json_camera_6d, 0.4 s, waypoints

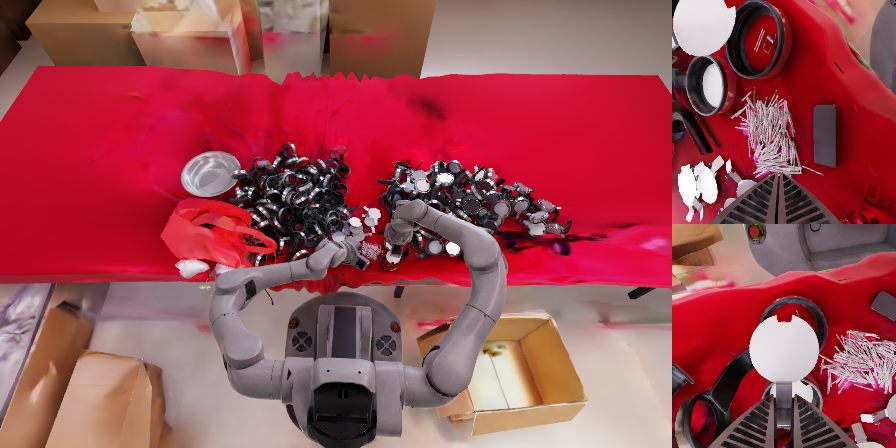R 239 82 1522, 7 32 95, -98 -16 12, 12. L 94 106 1557, 33 3 94, -54 83 16, 0. Camera 1425, 0 -53 -85
{"right": {"position": [0.239, 0.082, 1.522], "rotation": [-0.189, 0.935, -0.300, -0.980, -0.159, 0.124], "gripper": 0.012}, "left": {"position": [0.094, 0.106, 1.557], "rotation": [0.775, 0.562, -0.288, -0.539, 0.827, 0.162], "gripper": 0.000}}

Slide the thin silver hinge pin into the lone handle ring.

{"right": {"position": [0.235, 0.079, 1.528], "rotation": [-0.197, 0.935, -0.293, -0.978, -0.169, 0.118], "gripper": 0.006}, "left": {"position": [0.092, 0.106, 1.558], "rotation": [0.787, 0.538, -0.303, -0.518, 0.842, 0.151], "gripper": 0.000}}
